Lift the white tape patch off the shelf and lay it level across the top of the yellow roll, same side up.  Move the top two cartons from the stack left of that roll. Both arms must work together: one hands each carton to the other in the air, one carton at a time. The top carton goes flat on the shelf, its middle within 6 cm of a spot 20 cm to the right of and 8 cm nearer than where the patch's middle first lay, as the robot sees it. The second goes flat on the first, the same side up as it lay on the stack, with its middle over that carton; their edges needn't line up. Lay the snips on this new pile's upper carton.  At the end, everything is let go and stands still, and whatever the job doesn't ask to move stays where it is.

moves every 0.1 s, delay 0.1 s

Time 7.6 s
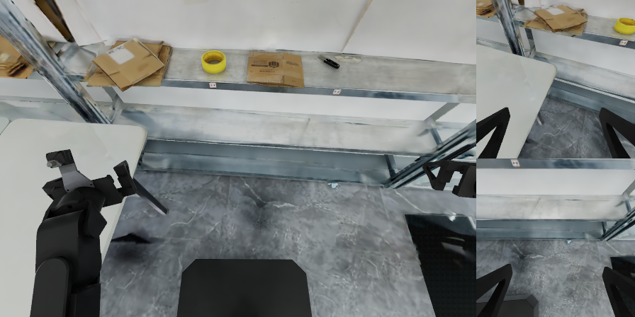C561 R624615314507569572600500490099e609589202 L421609310476545586596500527099e436601192

B520497503
B520497503
B520497503
B520497503
B520498503
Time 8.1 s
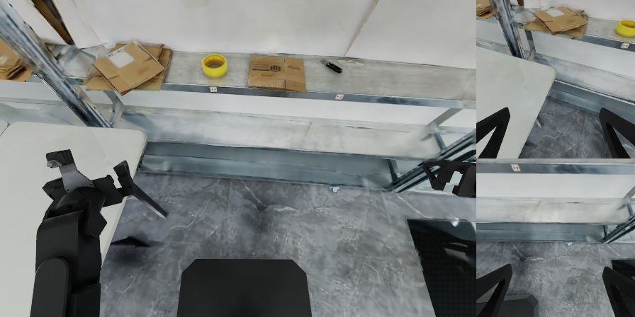C561 R620616308507569572600500490099e605590196 L418610303476545586596500527099e433602186

B520498502
B520498503
B520497503
B520497503
B520497503
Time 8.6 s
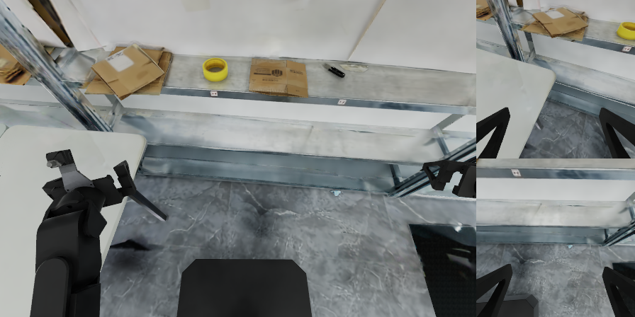C560 R626616310508569572599500489099e610590198 L423610307477545586597500526099e437602190

B520497503
B520497503
B520497503
B520497503
B520497503
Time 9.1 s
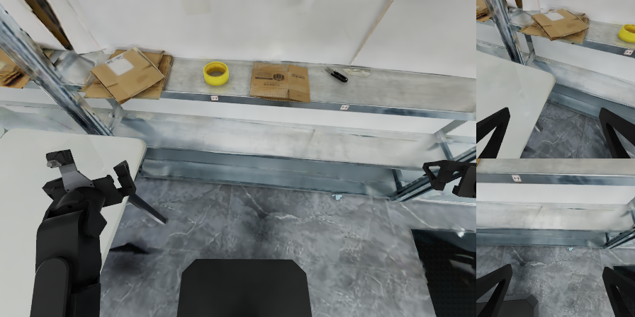C560 R624614311507569572599500490099e609588199 L422608308476545586596500526099e436600190

B520498503
B520498502
B520498502
B520498503
B520498503
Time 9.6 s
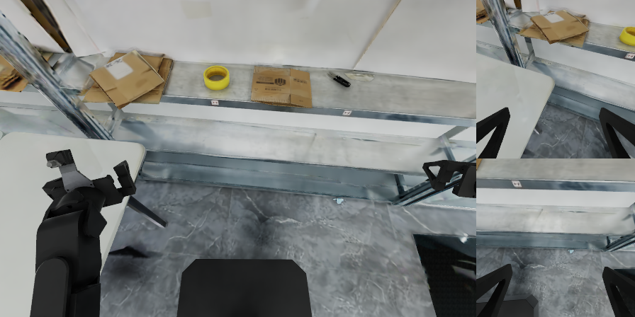C560 R627612308507569572600500490099e611585196 L424605304476545586596500527099e439598187

B520497503
B520497503
B520497503
B521497503
B521498503
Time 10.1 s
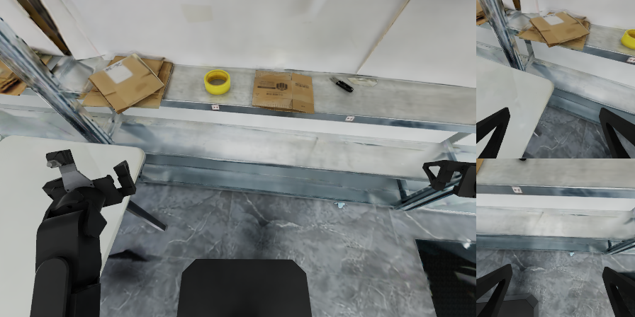C560 R624618312507569572599500490099e608592201 L421612309476545586596500526099e436604192

B521498503
B520498503
B520498503
B520498503
B520498503
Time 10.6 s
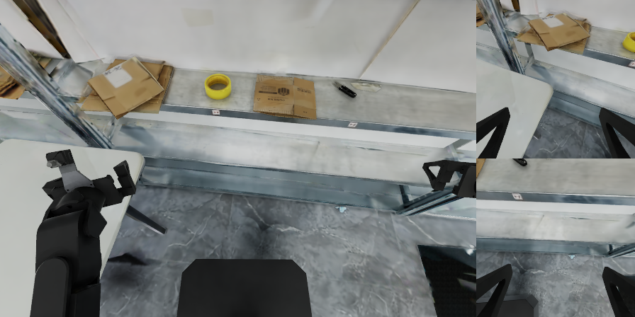C560 R622616312507569572600500490099e607590200 L420610307476545586596500527099e435602190

B520498503
B520498503
B520498503
B520498503
B520498503
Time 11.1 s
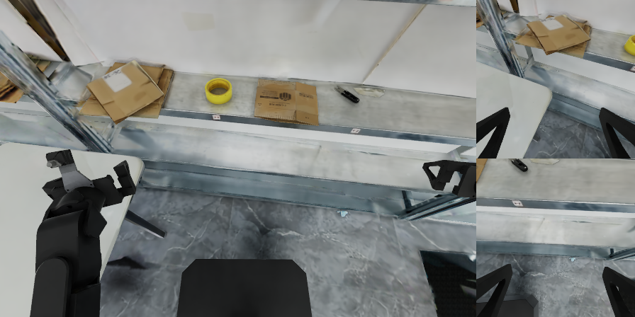C559 R627608309509569572599500488099e608582198 L424602311478545587597500524099e436594193

B520498503
B520498503
B520498503
B520498503
B520498503
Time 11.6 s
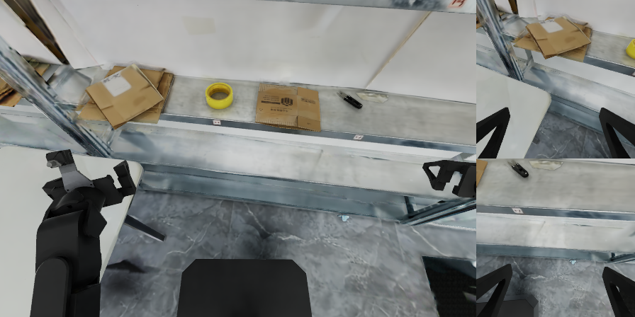C561 R625613310507569572600500490099e610587198 L423607306476545586596500527099e438600188

B520498503
B520499503
B520499503
B520499503
B521499502
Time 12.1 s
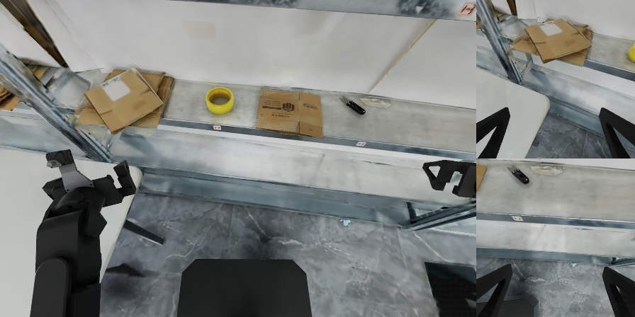C561 R624614310507569572599500490099e608588198 L421608307476545586596500527099e436600189

B521499502
B521499503
B521499503
B520500503
B520500503
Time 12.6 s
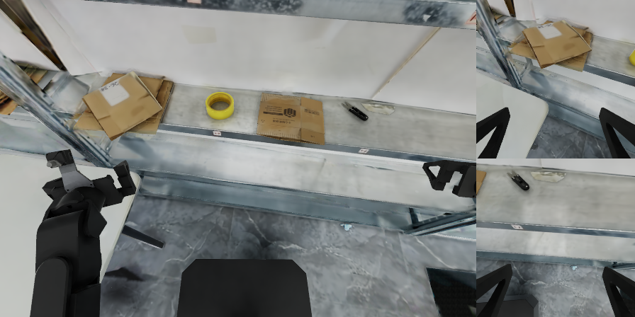C561 R625614309508569572599500489099e609588197 L422608306477545586597500526099e436600189

B520500503
B520500503
B520499503
B520499503
B520499503
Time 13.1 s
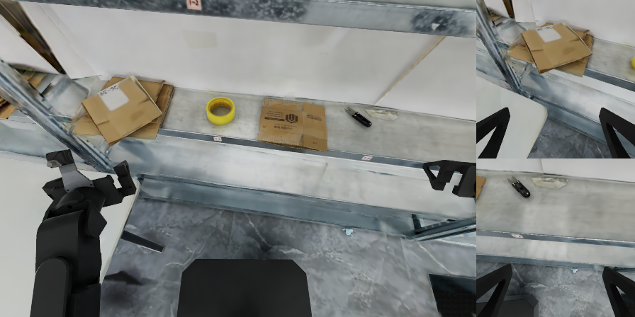C560 R626614311507569572600500490099e610588199 L423608307476545586596500527099e438600190

B520499503
B521500503
B521500503
B521500503
B521500503
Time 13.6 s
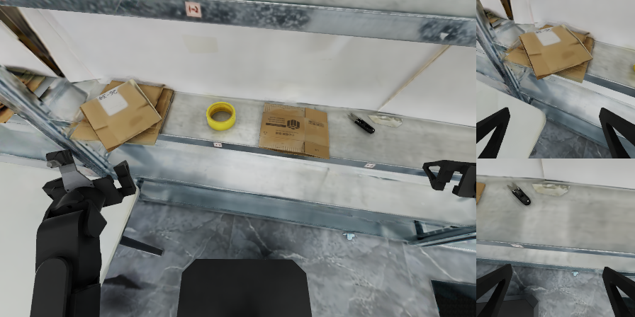C561 R628612314507569572600500490099e612586202 L425606310476545586596500527099e440598192

B520500503
B520499503
B520499503
B520499503
B520500503
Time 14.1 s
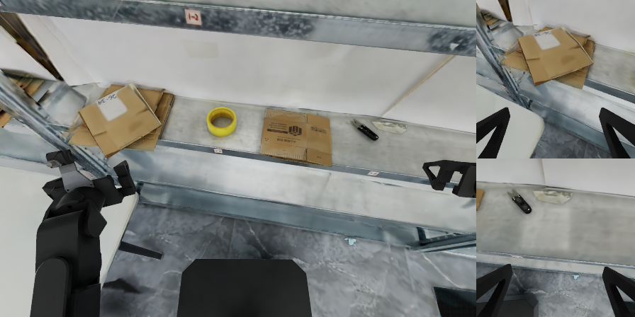C560 R625613308508569572599500489099e608587196 L422607306477545586597500526099e436599189

B520500503
B521500503
B521500503
B521499503
B521499503
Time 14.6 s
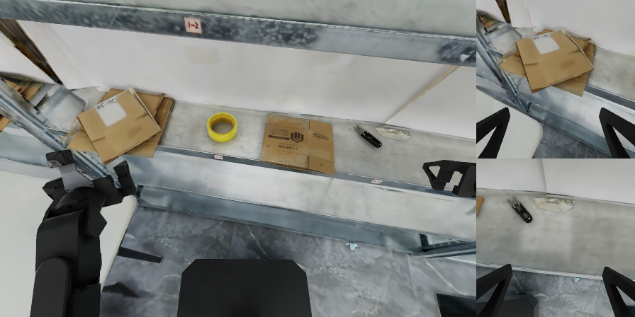C560 R625616310507569572599500490099e610589198 L423609306476545586596500527099e437602189

B520499503
B520499502
B515500502
B510501501
B506501501
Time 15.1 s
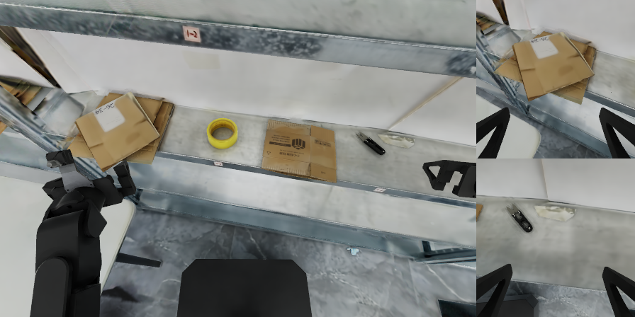C560 R629618311507569572599500490099e613591199 L426611308476545586596500527099e441604190

hold
hold
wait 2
R497503504499497500495
R495506508498495500495
R491511516497491499490
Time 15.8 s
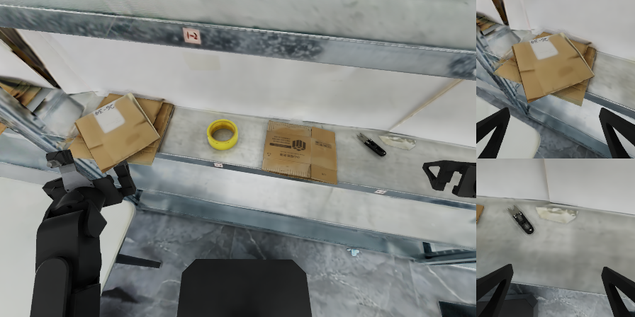C560 R628618311506569572600499492096e614591200 L426611307476545586596500527099e441604190

R488515522497488499493
R488517524496486500490
R490518523495487500493
R491518523495488499490
R489518523495487499493
